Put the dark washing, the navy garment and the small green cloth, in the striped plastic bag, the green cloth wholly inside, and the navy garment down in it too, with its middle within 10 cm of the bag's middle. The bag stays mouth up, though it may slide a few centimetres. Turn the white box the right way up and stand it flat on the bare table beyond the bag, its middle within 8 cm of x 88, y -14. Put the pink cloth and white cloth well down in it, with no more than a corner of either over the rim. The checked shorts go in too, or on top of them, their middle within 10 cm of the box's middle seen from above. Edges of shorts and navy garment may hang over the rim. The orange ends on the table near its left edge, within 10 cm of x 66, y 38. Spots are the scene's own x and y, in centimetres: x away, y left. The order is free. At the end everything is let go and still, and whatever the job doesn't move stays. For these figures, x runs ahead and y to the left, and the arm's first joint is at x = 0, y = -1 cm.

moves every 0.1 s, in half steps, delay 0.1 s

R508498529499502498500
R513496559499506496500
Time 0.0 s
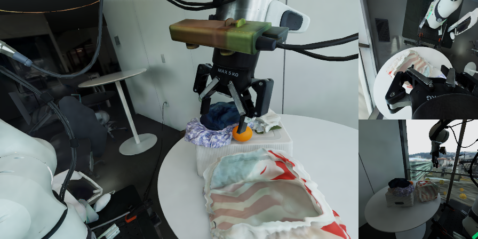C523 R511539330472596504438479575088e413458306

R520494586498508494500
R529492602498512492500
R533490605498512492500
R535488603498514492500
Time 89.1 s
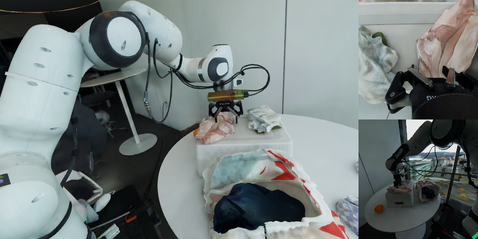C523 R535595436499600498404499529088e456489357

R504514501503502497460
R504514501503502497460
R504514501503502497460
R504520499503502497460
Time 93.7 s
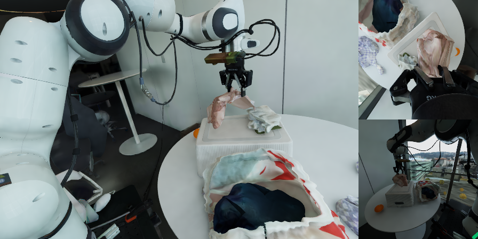C523 R547558428500600500440500580062e454482352

hold
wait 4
R513498486502516499490
R528498474504534499490
R542496462504546499490
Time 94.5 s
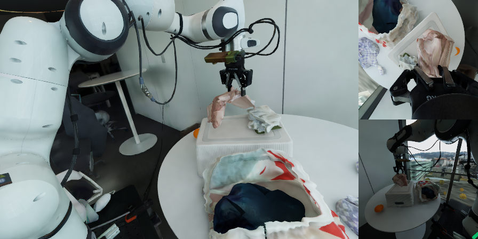C523 R548558427500600500444500583062e454482352

R549496458506552498490
R552496460508554498490
R554496461507556496490
R555496465507556496490
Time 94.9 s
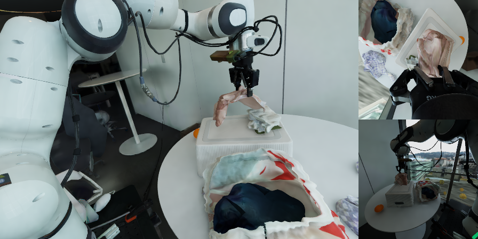C523 R554557420500600501467499594062e455482350

R557496466509556496490
R560496468509556496490
R562496467509558494490
R564496467509558494490
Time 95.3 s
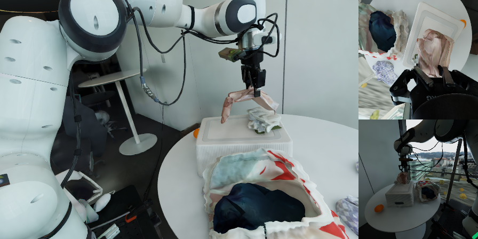C523 R560556414501600503496497600062e456482349

R564498469509556494490
R564500469509556494490
R567500470507556494490
R569502470507558494490
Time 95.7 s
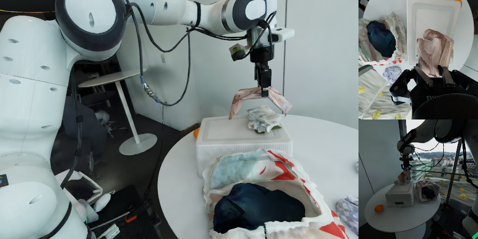C523 R567554407504600505525494597062e457482347

R573504471507556494490
R575506470507556494490
R577506470507556494490
R577506470507558494490
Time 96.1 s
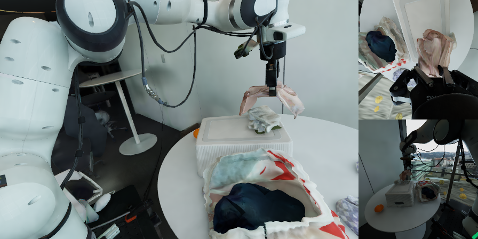C523 R573552401506600506552492585062e459483347

R578506467507558494490
R578510467507556494490
R580512467507556494490
R579520469507556494490
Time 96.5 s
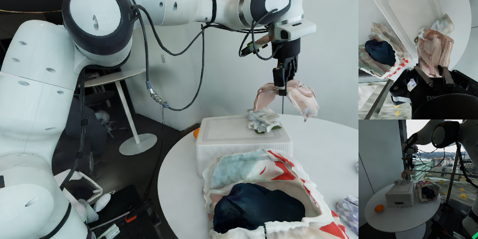C523 R581552394509599507574489566062e462486346

R579526471505556495490
R578538476507556496490
R579546477509556496490
R580564481516552498490
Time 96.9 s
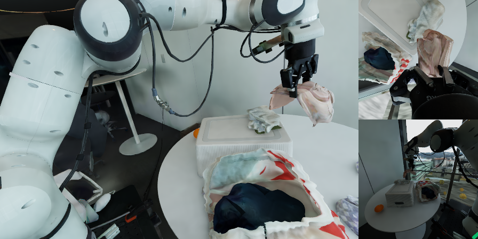C523 R589554389511599507590487541062e466490346

R582576483522548498490
R581588487525542500490
R578596490525538500490
R574598497522534498490
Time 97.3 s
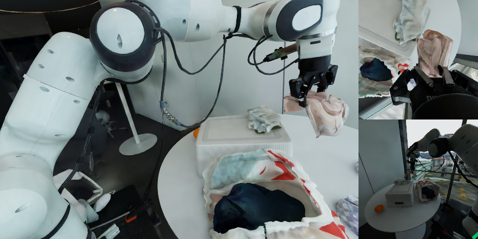C523 R597564386512598514598486517062e472496345

R569600503522532498490
R565600504524532498490
R561598505524532498490
R554600502518524497490
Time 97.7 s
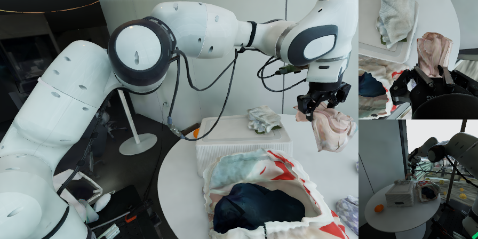C523 R603577385513597522599487500062e477503344

R548602500514516496490
R544602503510510497490
R538604505507506496490
R536606503505504495490
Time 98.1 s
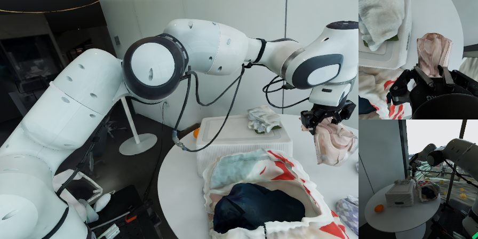C523 R607591385514596526599488491062e481510344

R532606502505504495490
R530606503505502495490
R529598501505502495490
R529588501505500495490
